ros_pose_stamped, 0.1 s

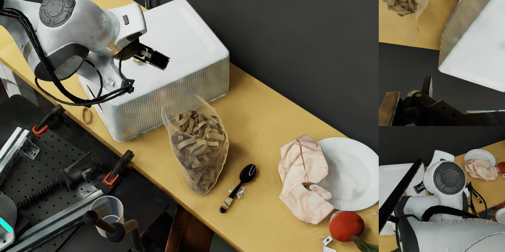R 473 -116 322, 58 -7 -81, -6 99 -13, 88. Camera -137 -742 1287, 44 37 -82, 64 -77 0
pose: {position: {x: 0.4733, y: -0.1164, z: 0.3217}, orientation: {x: -0.049, y: 0.951, z: -0.053, w: 0.300}}
gripper: {position: 0.0881}

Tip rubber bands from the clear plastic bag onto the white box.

pose: {position: {x: 0.4802, y: -0.0529, z: 0.3228}, orientation: {x: -0.015, y: 0.960, z: -0.025, w: 0.277}}
gripper: {position: 0.0884}
